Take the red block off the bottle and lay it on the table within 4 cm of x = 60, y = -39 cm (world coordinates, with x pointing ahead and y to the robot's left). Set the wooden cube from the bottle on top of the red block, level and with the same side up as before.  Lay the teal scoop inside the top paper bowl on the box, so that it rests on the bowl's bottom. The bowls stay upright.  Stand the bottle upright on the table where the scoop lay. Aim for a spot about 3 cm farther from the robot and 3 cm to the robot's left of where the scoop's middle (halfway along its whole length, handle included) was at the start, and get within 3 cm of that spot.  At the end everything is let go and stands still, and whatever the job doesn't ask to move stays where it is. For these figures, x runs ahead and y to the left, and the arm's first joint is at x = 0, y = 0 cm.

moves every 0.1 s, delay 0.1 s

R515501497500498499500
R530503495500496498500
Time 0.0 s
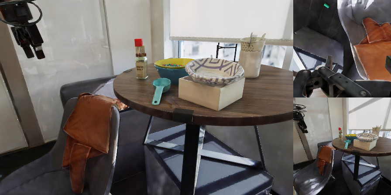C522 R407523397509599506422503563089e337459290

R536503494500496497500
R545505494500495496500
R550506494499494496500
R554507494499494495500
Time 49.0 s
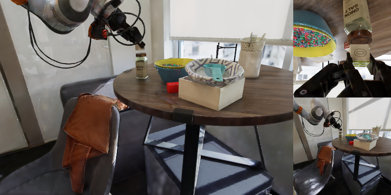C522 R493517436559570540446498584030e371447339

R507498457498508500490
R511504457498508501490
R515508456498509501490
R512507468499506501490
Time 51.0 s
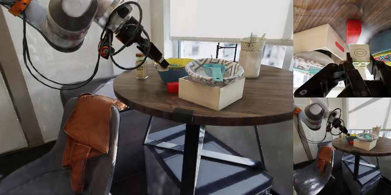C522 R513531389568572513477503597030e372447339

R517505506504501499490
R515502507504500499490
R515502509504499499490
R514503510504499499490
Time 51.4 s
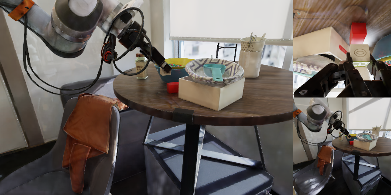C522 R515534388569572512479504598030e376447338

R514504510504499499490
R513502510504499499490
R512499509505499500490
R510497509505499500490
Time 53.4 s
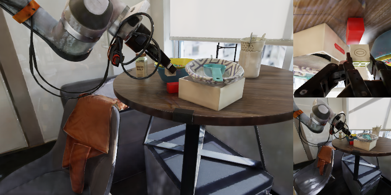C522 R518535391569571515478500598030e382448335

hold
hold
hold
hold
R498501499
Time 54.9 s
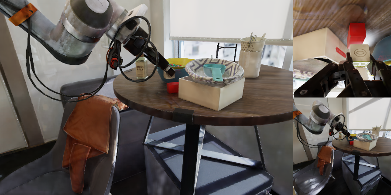C522 R517538390569571514478502598030e383448334

R514509505
R515508504
R515508504
R513506504
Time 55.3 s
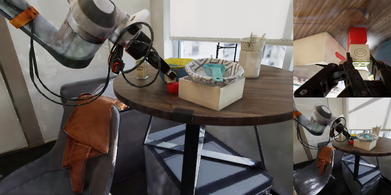C522 R518540390569571514478502598030e387449331

R513506504
R512505505
R511504505
R510503505
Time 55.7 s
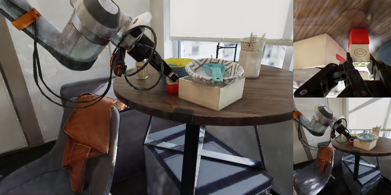C522 R520542391569571515478501598030e389449329

R509502504
R509501503
R509500503
R508500503
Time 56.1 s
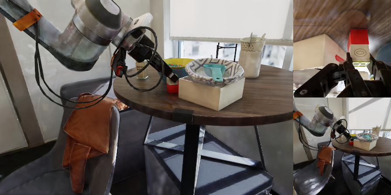C522 R520542391569571515478501598030e390450329

R507501503501500500514
R505501503501500500512
R503501501501500500512
hold
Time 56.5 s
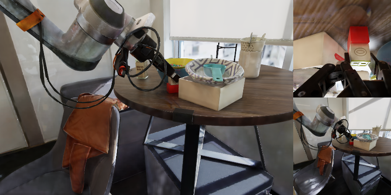C522 R522542391569571515478500598042e392450328

hold
hold
hold
hold
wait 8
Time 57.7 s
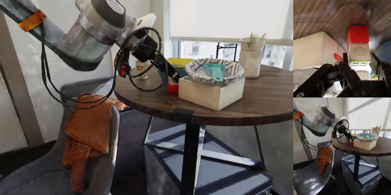C522 R522542392569571515478500598042e393451327

hold
R499502499
R499502499
R499502499
hold
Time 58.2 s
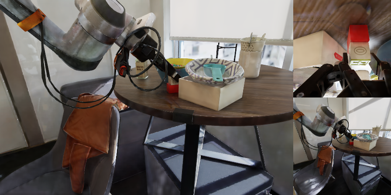C522 R522542392569571515479500598042e393450328

hold
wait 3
R491485498
R485475498
R483470497
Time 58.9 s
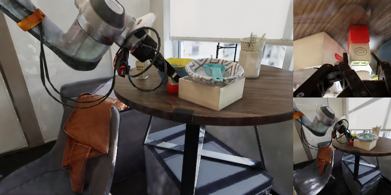C522 R521540392568572516479498598042e390450330

R481471497497497499500
R480475496496495500500
R477472498495491502500
R481477500496491502500
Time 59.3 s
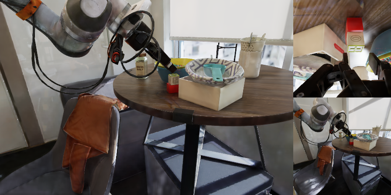C522 R517532391566573516477499597042e378447336

R479479511494489505500
R476482522493486508500
R478487526494486509500
R480487535494485510533
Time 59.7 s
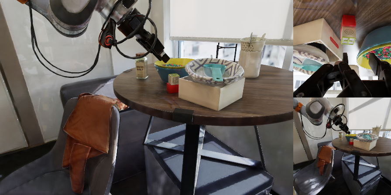C522 R510525395561577518468503595042e370446338

R482488540494484511533
R484491540495484511530
R486493544495483511520
R487495547495482512511
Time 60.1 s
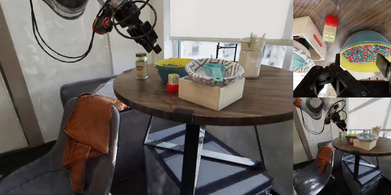C522 R504520404552583520456507590074e368446338

R489498547496483512500
R490499551496482513500
R491500554496482513500
R493501552497483512500
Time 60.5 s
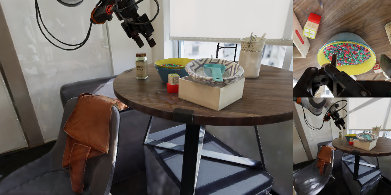C522 R498518415541589520444507582075e372447339

R494500552496483512500
R495501548496483512500
R497501545497484511500
R500501537498487509500
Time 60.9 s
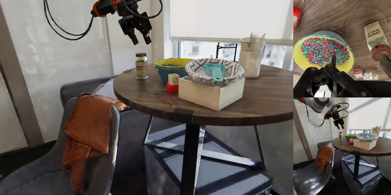C522 R494517426530593520434506574075e379448339

R501502532499488508500
R501503528499489507500
R500502526499490507500
R500502524499491506500
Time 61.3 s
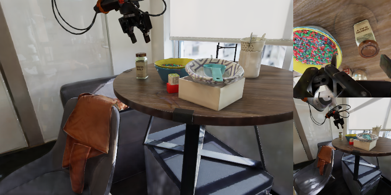C522 R493517432524595519428504570075e386449340

R500502522500492506500
R501502519500493505500
R501503518500493505500
R501503517500493504500
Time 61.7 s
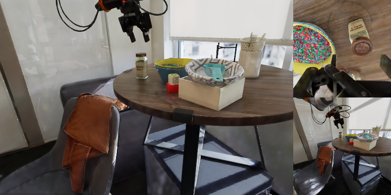C522 R492516436521596519426503567075e390451341

R500503518500493505500e520509508
R501503516500494504500
R502503513501494504500
R502504510501495503500
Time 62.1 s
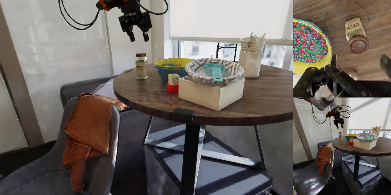C522 R491516438519596519424502565075e392452342

R503504508501495503500
R502504508501496503500
R502504508501496503500
R502504508501497503500
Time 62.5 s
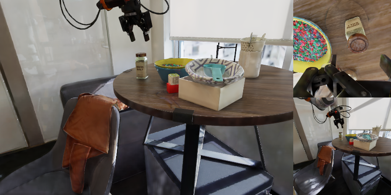C522 R492516438518596519423502564075e393452342

R501503506501498503500
R500502504
R500500502
hold
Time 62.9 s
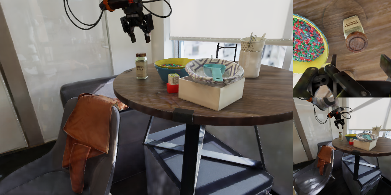C522 R493517440515597520422500562075e395453343

R498498499
R498498499
R498499498
R499500498
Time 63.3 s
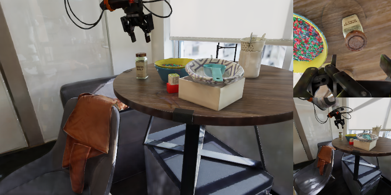C522 R492517441515597520422499562075e396453343

R499500498
R499500498
R499500498
R499500498
R499500498
R499500498
R499500498
R499501498
R499501498
R499502498
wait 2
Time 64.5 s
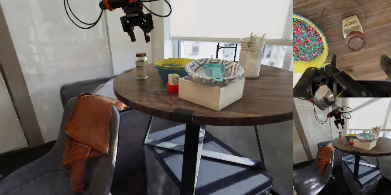C522 R492517440515597520422500562075e395453343

hold
hold
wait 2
R500510501
R500519501
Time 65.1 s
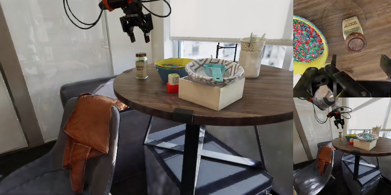C522 R492517440515597519422500562075e395453343

R500522501
R501523502
R502520503
R503517503
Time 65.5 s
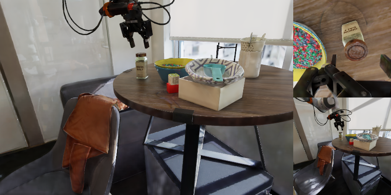C522 R491524439514597519422499563075e395453343

R504513503
R504511504
R505510504
R505510505
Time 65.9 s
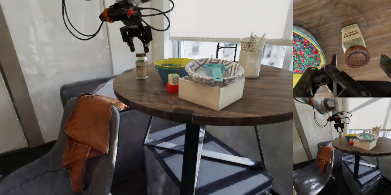C522 R491527439514597519422499563075e395453343

R505508505
R505508505
R506509505
R506507505
